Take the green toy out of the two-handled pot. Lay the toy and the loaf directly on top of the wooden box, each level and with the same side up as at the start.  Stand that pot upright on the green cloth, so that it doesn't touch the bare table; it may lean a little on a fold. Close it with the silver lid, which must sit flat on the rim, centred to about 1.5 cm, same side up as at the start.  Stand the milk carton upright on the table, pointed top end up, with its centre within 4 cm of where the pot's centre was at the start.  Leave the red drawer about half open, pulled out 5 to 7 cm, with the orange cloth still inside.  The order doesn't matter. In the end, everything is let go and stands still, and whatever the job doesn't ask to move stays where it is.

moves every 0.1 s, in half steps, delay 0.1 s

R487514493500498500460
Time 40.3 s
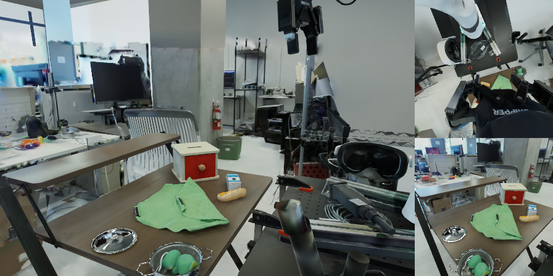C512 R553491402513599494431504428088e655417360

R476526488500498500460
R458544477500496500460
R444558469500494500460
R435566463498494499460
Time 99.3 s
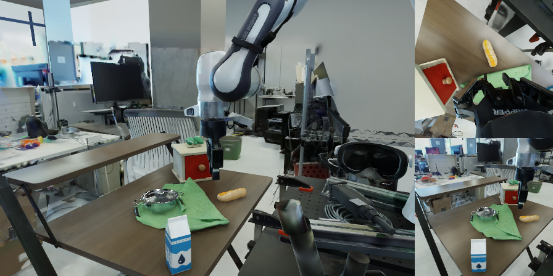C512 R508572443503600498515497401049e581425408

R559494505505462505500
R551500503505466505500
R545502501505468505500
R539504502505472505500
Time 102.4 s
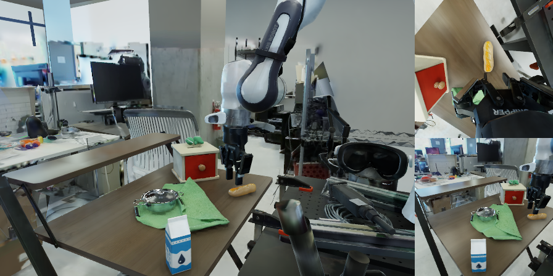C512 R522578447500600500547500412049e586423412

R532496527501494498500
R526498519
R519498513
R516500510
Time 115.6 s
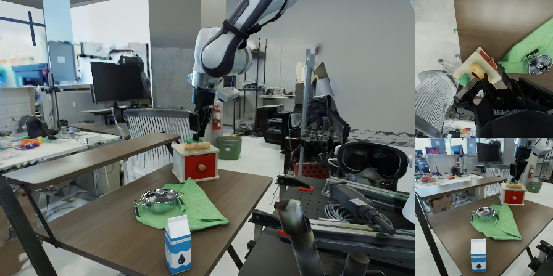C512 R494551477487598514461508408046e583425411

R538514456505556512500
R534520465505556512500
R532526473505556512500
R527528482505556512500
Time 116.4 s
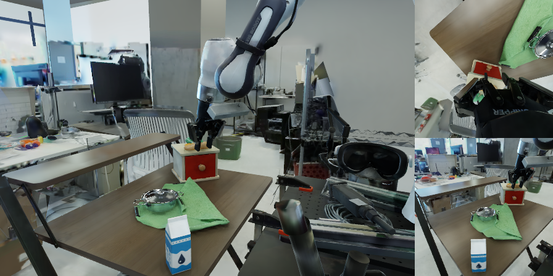C512 R497559472486595526419504442046e578425404

R508540508503548511500
R506532508504538509500
R506524510503526505500
R504518509501516502500
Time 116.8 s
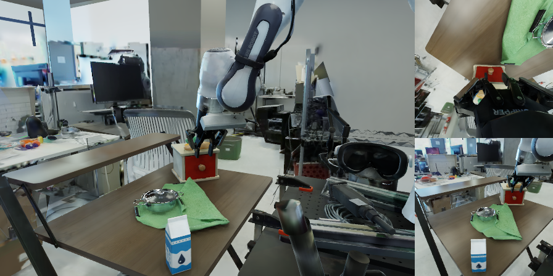C512 R498565472488594531409501459046e573428401

R501516511501510502500
R501516511501508502500
R503518511501506502500
R503518511500506500500
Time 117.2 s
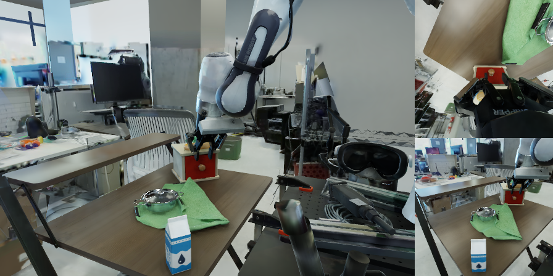C512 R497567473488594532407501462046e570430401

R504514509
R502508509499506502500
R504502507499506502500
R505500505499506502500
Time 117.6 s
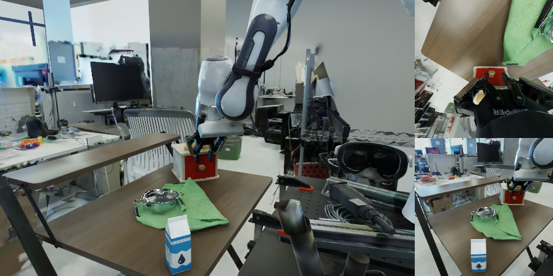C512 R497569474488594532407501462046e569431402

R505500503499506502500
R505500503499506502500
R505500503
R506500502
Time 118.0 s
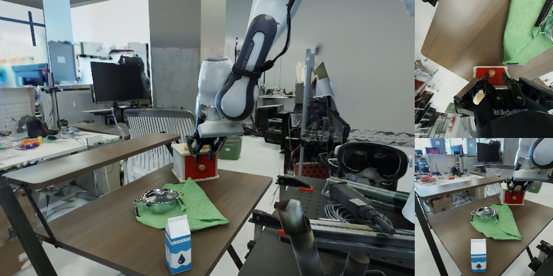C512 R497569474488594532407501463046e569431402

hold
hold
R503500497
R501500496
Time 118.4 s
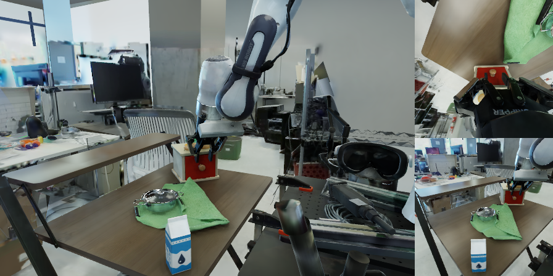C512 R497569475488594532406500465046e569431402

R501500496
R501500496
R501500496
R501500496
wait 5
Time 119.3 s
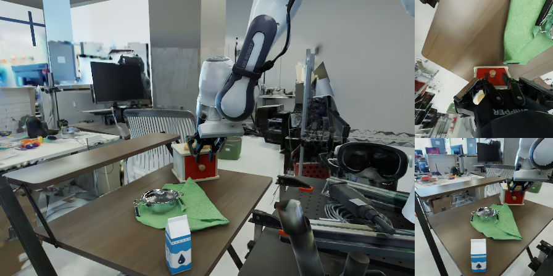C512 R498570474488594532406500465046e568432402

hold
R500514508
R496530514
R495544519
R492554525
R489552526
R483544525
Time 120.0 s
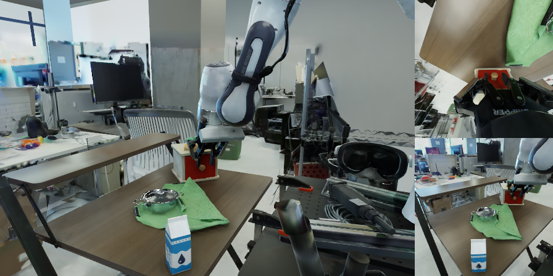C512 R499574475489594532406500465046e567434403

R483532518
R482520514
R483510510
R485506509
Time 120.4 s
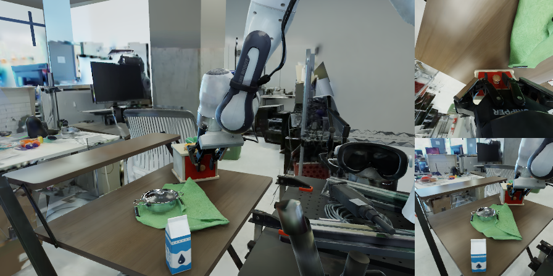C512 R498578477489594533406501466046e564437404

R486506507498498501460
R488506507498498501460
R490506508498498499460
R494506507498498499466
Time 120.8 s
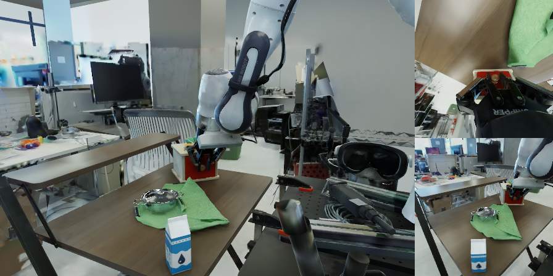C512 R497578477488594532406500465029e564438405

R497504503501498498475
R500504500501500498476
R501504498501500498476
R502504499501500498476
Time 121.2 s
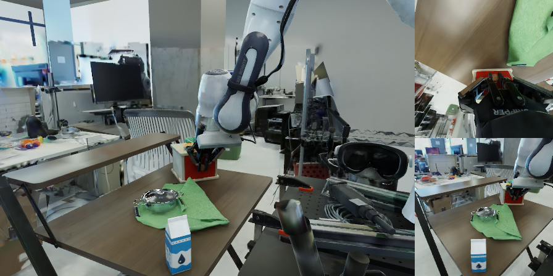C512 R496578478487594532406499465024e564438406

R502504499
R502504499
R502504499
R502504499
R506500485
R511496472
R517496457
R522496446
R521496450
R524496446
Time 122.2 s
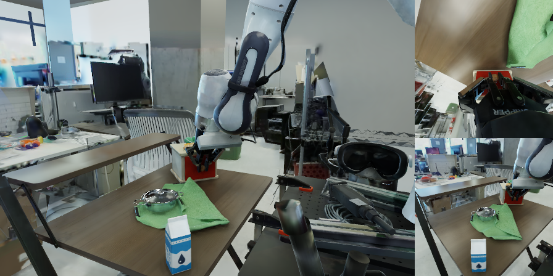C512 R496578477488594533407501464024e563438404

R524496448
R526496449
R522494454
R522494456
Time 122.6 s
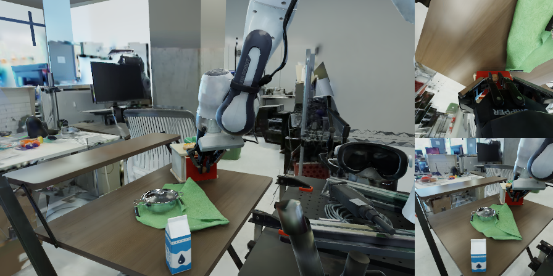C512 R498578472489594533407502464024e563437401

R521494458
R522494456
R522494456
R521494458
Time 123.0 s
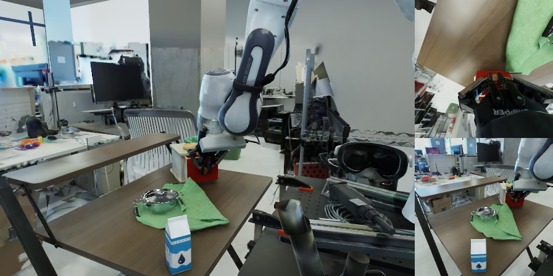C512 R499578470489594533407502464024e563436399

R518494463
R516494469
R515494473
R515494475
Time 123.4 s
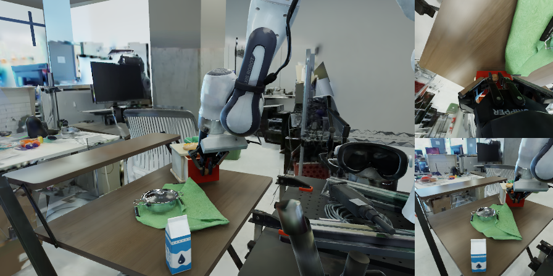C512 R500578468489594533407502464024e563435398

R515494475
R512494478
R510494486
R505494495
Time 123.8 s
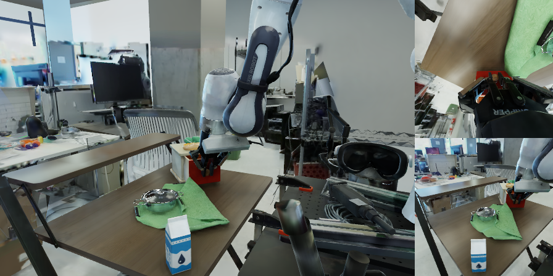C512 R501578465489594532407501464024e564434397

R503494503
R500494506
R500496508
R499496510
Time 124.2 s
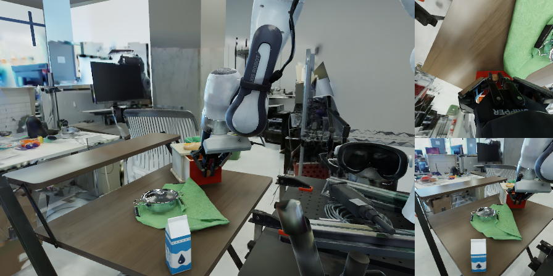C512 R501578463488594532406500465024e565434396

R499496510
R499496510
R498496508
R497496505
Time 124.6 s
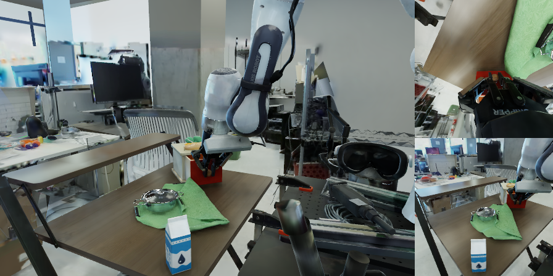C512 R502578464488594532406500465024e565434397

R493496502
R493496502
R493496502
R493496502500498500526
R493496502500498500526
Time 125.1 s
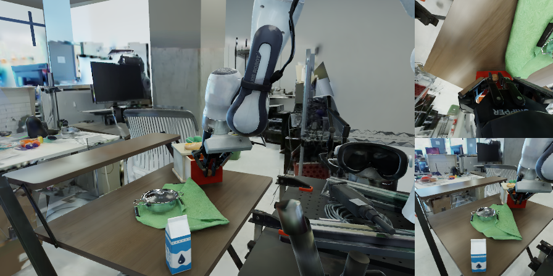C512 R502578464489594532406500465024e565434397

R493496502500498500526
R496498499500498500518
R503504497499498498510
R503508495
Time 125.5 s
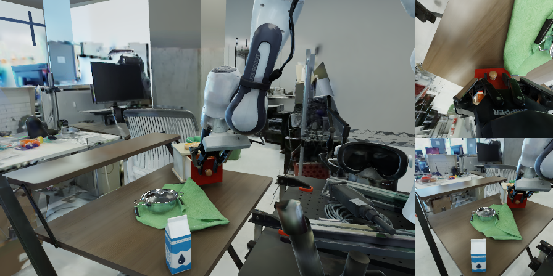C512 R501577465487594533406499465049e565433397

R505508495
R505508495
R505506495
R505506497
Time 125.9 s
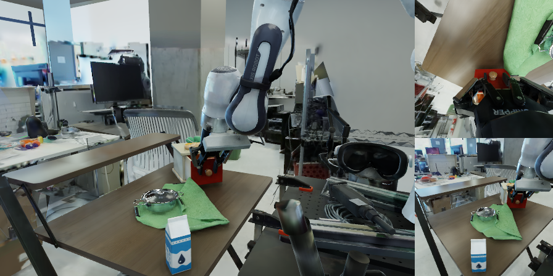C512 R501577465487594532406500465049e565433397

R503504497
R502504499
R504484493
R505466489
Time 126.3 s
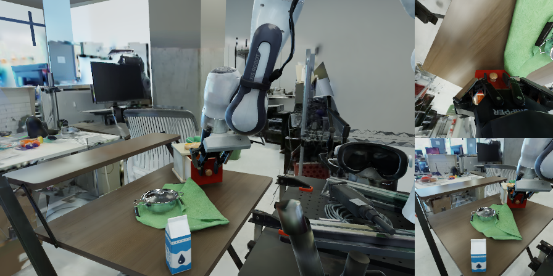C512 R501578465488594532407500464049e565433397

R507440479
R512420470
R519406459
R525404451
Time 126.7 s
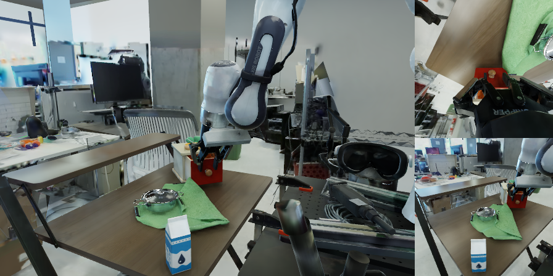C512 R501572463488594532407501464049e569430395

R529408443499502502539
R530414440499504502539
R530426442498506501536
R527436445497506503527
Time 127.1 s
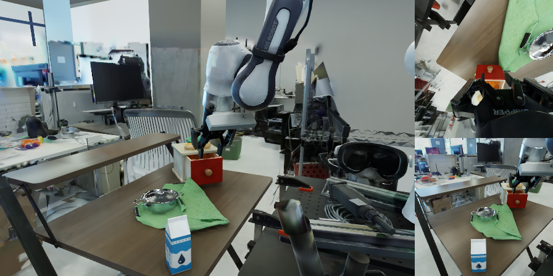C512 R503560457488594533408502462065e578421390

R520456462497508503518
R517472475497508503509
R512484487499508504500
R506492491499506502500
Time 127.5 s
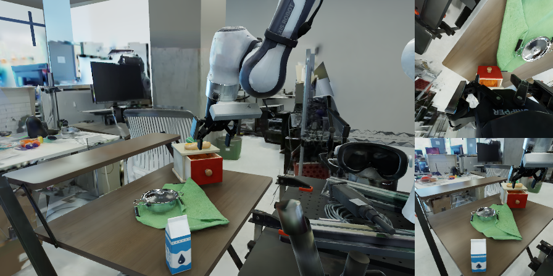C512 R506554453488594532407501462088e585417388

R504494493499506502500
R502494492499506502500
R502492494
R501494496
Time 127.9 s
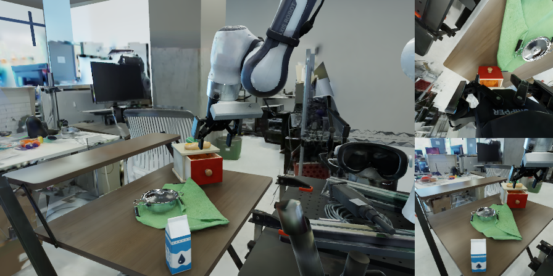C512 R506554452489594532407501464088e586416388

R501496498
hold
hold
hold
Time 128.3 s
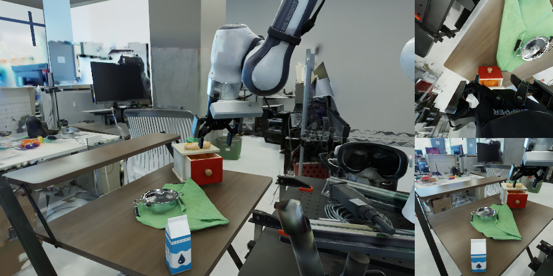C512 R506553452489594532406500465088e587416388

hold
hold
hold
hold
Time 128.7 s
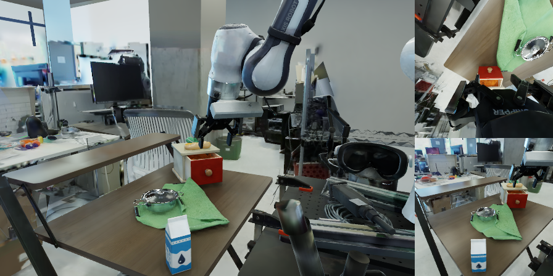C512 R506553452489594532406500465088e587416388

hold
hold
hold
hold
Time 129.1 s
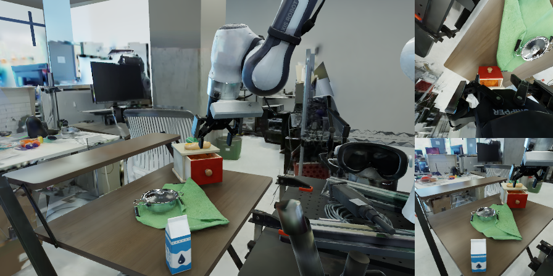C512 R506553452489594532406500465088e587416388

hold
hold
hold
hold
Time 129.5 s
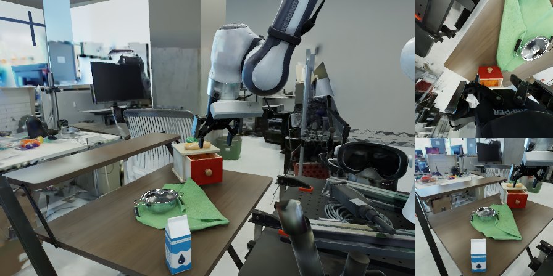C512 R506553452489594532406500465088e587416388

done
